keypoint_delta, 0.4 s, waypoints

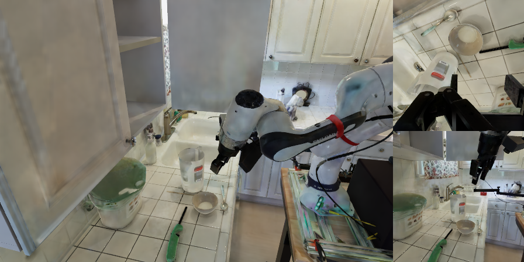R 89 498 725, -14 89 42, -62 25 -74, 62. Camera 856, 0 44 90, 100 0 0

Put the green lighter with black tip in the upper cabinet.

R379633430559480508501476574
